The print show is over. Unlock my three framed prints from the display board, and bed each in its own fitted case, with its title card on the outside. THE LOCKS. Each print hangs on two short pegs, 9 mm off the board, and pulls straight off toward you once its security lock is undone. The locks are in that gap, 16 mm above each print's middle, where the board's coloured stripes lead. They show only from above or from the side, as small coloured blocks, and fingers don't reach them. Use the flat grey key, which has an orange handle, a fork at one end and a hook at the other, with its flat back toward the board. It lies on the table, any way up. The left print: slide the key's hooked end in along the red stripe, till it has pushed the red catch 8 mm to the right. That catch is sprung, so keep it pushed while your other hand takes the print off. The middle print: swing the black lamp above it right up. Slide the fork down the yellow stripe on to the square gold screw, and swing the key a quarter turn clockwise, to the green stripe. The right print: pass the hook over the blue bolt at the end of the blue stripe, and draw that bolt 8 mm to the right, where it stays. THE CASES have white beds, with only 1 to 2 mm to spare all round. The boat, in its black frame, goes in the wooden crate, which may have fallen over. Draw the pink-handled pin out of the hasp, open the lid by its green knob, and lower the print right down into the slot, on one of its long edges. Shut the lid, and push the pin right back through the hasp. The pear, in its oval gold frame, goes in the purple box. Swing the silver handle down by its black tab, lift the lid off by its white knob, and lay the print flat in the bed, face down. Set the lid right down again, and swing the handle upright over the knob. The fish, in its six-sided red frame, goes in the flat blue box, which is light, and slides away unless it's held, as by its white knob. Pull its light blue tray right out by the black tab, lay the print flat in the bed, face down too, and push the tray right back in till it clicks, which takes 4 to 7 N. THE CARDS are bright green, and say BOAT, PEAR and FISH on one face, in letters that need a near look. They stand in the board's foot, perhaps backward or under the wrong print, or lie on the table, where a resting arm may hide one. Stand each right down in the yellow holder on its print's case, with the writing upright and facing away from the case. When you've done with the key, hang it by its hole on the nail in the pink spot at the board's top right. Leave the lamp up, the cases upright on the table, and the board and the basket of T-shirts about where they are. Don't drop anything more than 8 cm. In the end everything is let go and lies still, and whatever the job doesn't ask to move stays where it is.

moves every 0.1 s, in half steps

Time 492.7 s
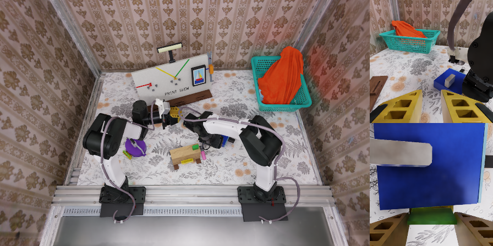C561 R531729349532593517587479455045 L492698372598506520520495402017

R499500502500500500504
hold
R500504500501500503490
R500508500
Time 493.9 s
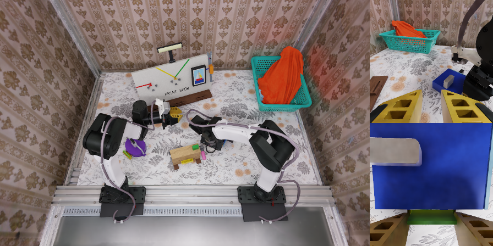C561 R530731349517595526589496455045 L492698372598506520520495402017

R510506491501500512490
R510504493500500509490
R510504491
R511504490498502504504
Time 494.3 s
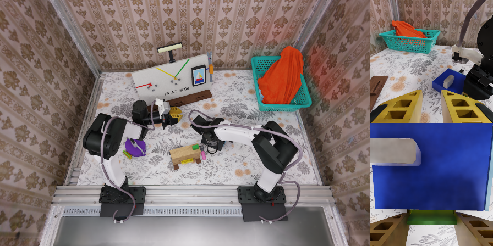C561 R531731349514595527589499455045 L492698372598506520520495402017

R511504490497502503490
R511504490497502503493
R511504490497502503493
R510506491497502501493
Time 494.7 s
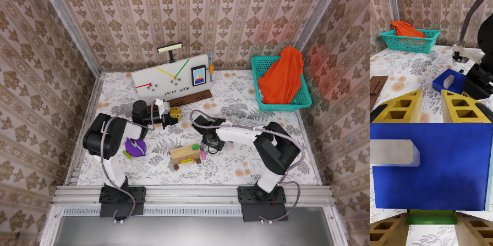C561 R531731349512595527589502455045 L492698372598506520520495402017

R508506492
R508506492
R508506492
R508506492
R508506492
R508506492
R508506492
R507504494
R507504494
R507504494
R505504493495500496523 L507504470491498509529
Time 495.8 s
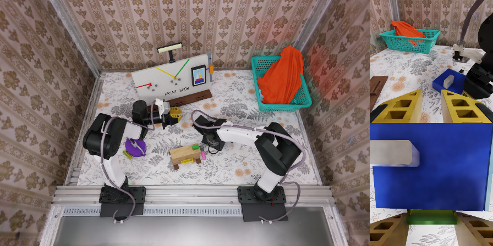C561 R531731349511595528589503455049 L492699371598506520520495402024

R502504495495500496523 L513506440486496518529
R498500499497500497515 L515504426481496522515
R490492509 L520494415485498528500
R486488511 L518504414482496536500
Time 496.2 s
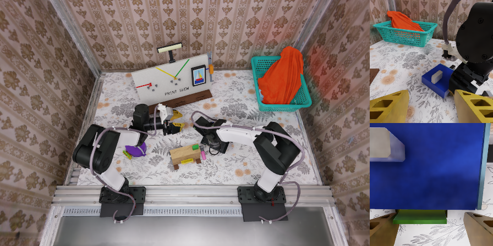C561 R533732347514596524589499455067 L495697361596516522523492403046

R486488511 L511520426480494535500
R484458506 L505528430481494538500
R481428503 L500536436482494540500
R480402500 L500534430484496541500
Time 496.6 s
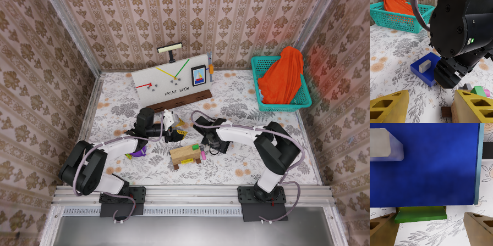C561 R533730346516596522589496455067 L497699351592532522526490404046

R501396494517492505500 L500524426489498543500
R525402483528482506500 L500518426493500545500
R540420478530478502500 L498510436496500540500
R546434475535470496500 L499502438501500542500
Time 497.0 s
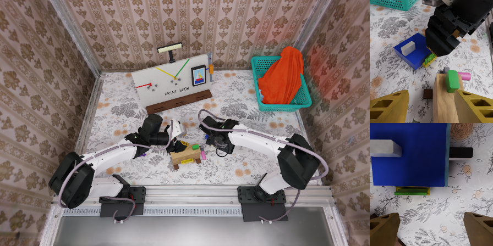C561 R538719341511595529591502459067 L499703340584551519527492404046

R540440478540464494500 L497500433506502546500
R525444474546458494500 L512506453506502536500
R510440478549458498500 L520516480506498522500
R490444483551460499500 L510514502503494512500
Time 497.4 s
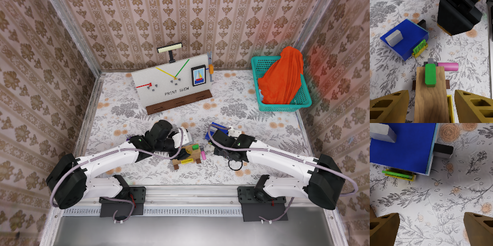C561 R544715332505590544598504479067 L501706333575564518525498403046

R479450484553462499500 L507504505501496507500
R464456482553464499500 L507484503
R453456482554466502500 L509478500
R435460484554470506500 L510478498
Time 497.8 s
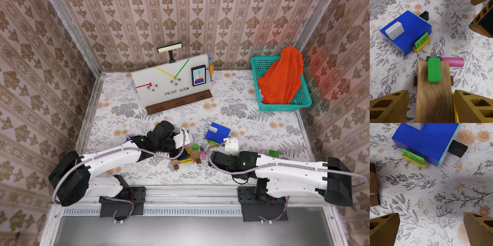C561 R540715323497582558600499506067 L501708334573566520527499404046

R421462485553476513500 L510478498
R431462498545488518500 L510478498
R420466502540492522500 L505484498
R418466503535494524500 L502492496
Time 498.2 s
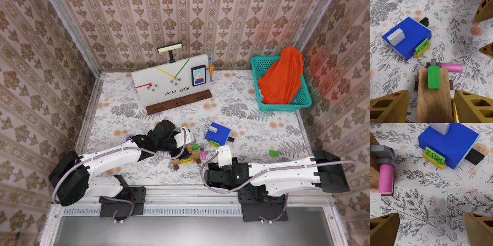C561 R534716319491573568598493520067 L502706334574565520527500404046

R413470499533492525500 L497498497
R414468497530492526500 L497498497
R419462499526494529500 L498496499
R429458501522496529500 L500494500
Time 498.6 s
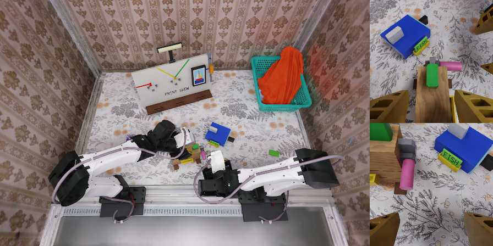C561 R527718317488568573596490526067 L502706334573565520527499404046

R440458513517500530500 L500494500
R446460518516502529500 L500496500
R451466522515502524500
R456470524514500522500
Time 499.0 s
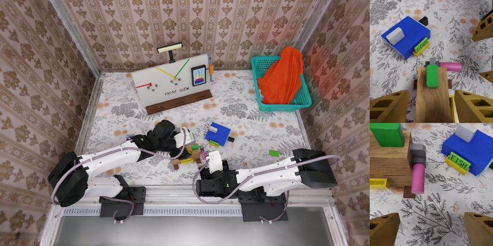C561 R524718318484566573597495526067 L502705334573565520527499404046

R462474527514500517500
R464474526514500517500
R462472521514498517500
R464472517512498516500
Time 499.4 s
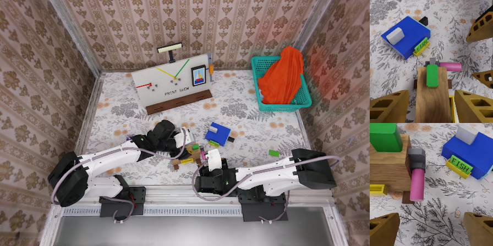C561 R523719320484565574597495526067 L502705334573565520527499404046

R466470513512498516500
R467468511512500516500
R468468508512500516500
R470468509511500516500
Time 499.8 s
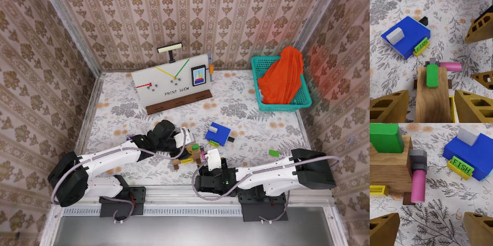C561 R523719320483565574596495526067 L502705334573565520527499404046

R470468509512500516500
R472470509511502516500
R477472507510502513500
R482478505505502509500
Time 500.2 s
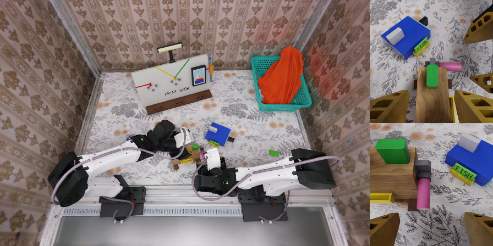C561 R521717322481561577597498525067 L502705334573565520527499404046

R486484502504500506500
R489488500
R496496498
hold
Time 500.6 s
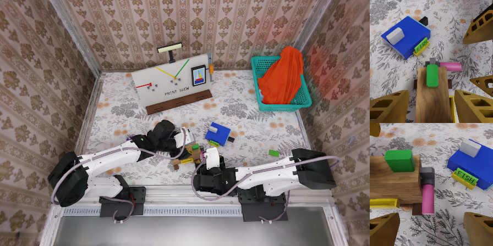C561 R520715322480559578597500525067 L502705334573565520527499404046

hold
hold
R495510507500500500479 L512508503
R493516516500500500479 L520514504
R490522522500500500488 L525520507
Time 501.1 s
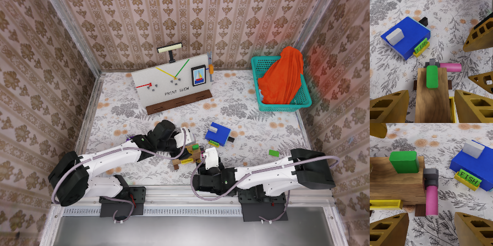C561 R518715323479558578597501525047 L503706334574565519526499404046

R496522518 L522520505
R500524515 L520516509
R503528512 L520512509
R507534514498500495500 L522518510
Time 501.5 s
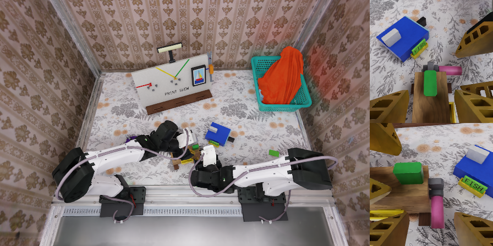C561 R516715326478557579597502525046 L505708334574565518526498403046

R508538512 L522518510
R509538510 L521518512
R509536510 L521514512
R510532507 L517510512
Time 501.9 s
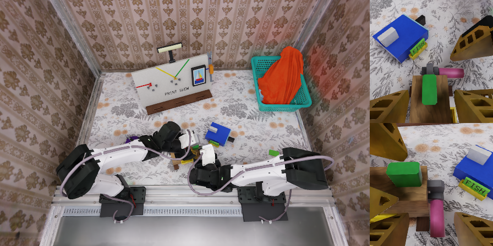C561 R516718328480556580597500525046 L507710334574565518526498403046

R508528501 L514506508
R507522499 L513504506
R507522499 L511504505
R507522499 L511504505
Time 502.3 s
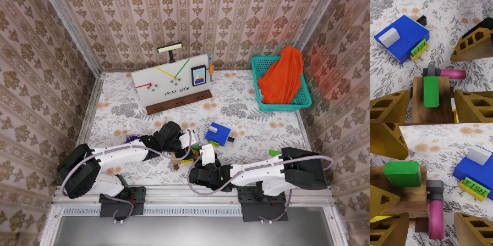C561 R516718328480556580597500525046 L507710335574565519526499404046

R507522499 L511504505
R507520499 L509504504
R505514498 L507500503
R503508497 L505496504
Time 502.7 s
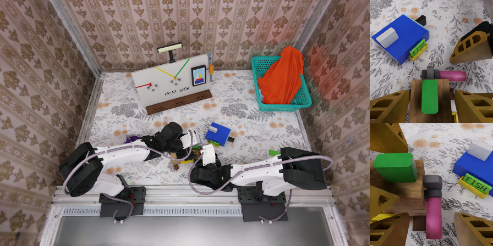C561 R516720328479558579597501525046 L508711335574565519526499403046

R503506499 L502496505
R503504499
R504504500 L497502501
R504502500 L497504501
R504502500 L497504501
L497502501
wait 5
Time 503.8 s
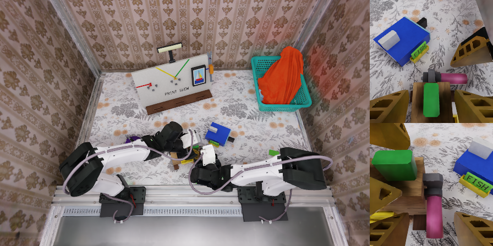C561 R516721328479558578597501525046 L509710335574564520527499404046

R503500499500500500461 L498502499500500500461
R503500499500500500461 L498502499500500500461
R503500499500500500482 L498502499500500500481
R498498499500500500493 L498502499500500500494
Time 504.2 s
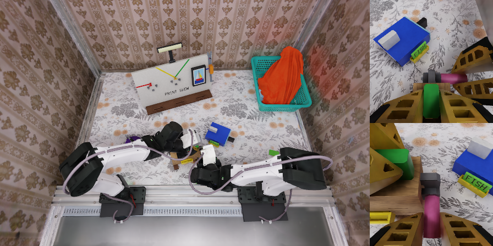C561 R517721328480558579597500525015 L509710335574564520527499404014

R498498499502500501493 L498502499500500500494
R498498499500500500493 L499502497500500500494
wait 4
R504500482
R508500466
R512498453
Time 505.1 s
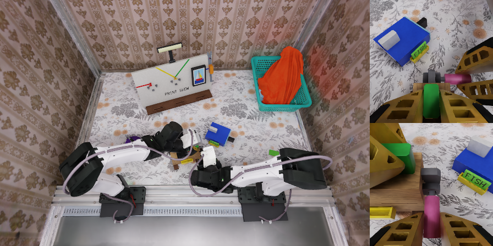C561 R517721326480558579597499526015 L509710335574564520527499404014

R515498447
R512494444
R511492441496502505490
R482478446496492505490
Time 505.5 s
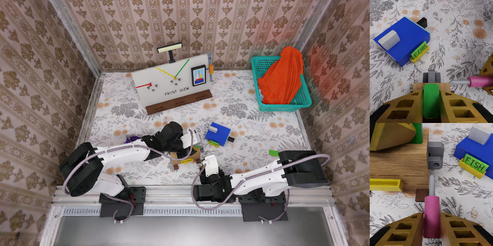C561 R518721316477559578596499529015 L509710335574564520527499404014

R457468455498484504490
R443464461498480504490
R435492458497474501490
R437522455499470497490
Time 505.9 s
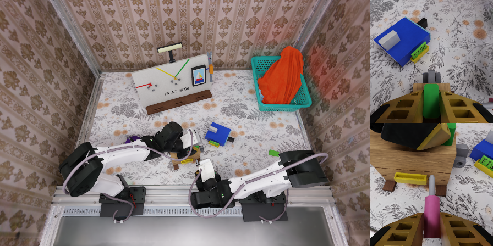C561 R512719310470559575592499538015 L509710335574564520527499404014

R437542455499468497490
R441532461498474505490
R457518474499482508490
R472510483499490508490
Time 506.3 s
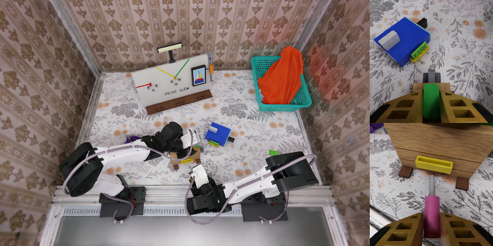C561 R506724306463560571588498548015 L509710335574564520527499404014

R483510490499494506490
R489514491498496504490
R492516492
R492516492
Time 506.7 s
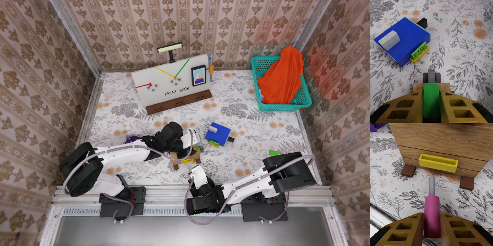C561 R505725305462560570587498549015 L509710335574564520527499404014

R492514492500496504490
R492514494500496504490
R492522494
R492526494
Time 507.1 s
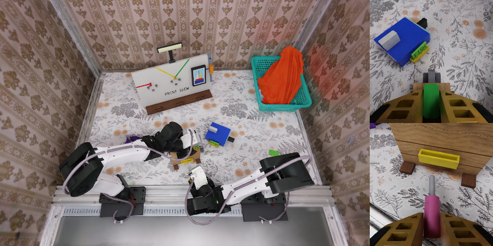C561 R505728305462560570587498549015 L509710335574564520527499404014

R492522494
R490520493499496506490
R488516492499496506490
R490520493499498506490
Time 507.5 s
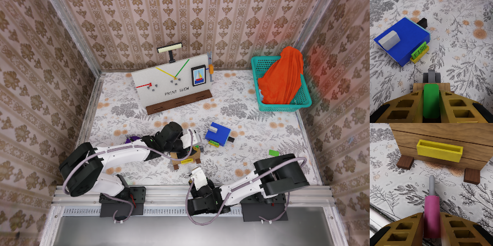C561 R505731305462560570587498549015 L509710335574564520527499404014

R492516494
R492516494
R492516494
R492516494
